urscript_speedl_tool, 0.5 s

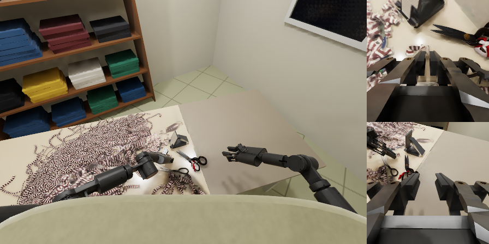R 226 767 424, -48 70 53, 74 1 67, 31. L -101 912 456, 26 88 41, 91 -7 -42, 8. Base. Camera 943, -1 77 64, 100 2 0

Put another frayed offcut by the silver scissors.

speedl(in_tool([0.000, 0.000, 0.000, 0.00, 0.00, 0.00]), a=5) # right
rq_move(151) # right
speedl(in_tool([-0.001, -0.001, 0.001, 0.01, 0.00, 0.01]), a=5) # left
rq_move(188) # left
set_base([0.000, 0.000, 0.000])
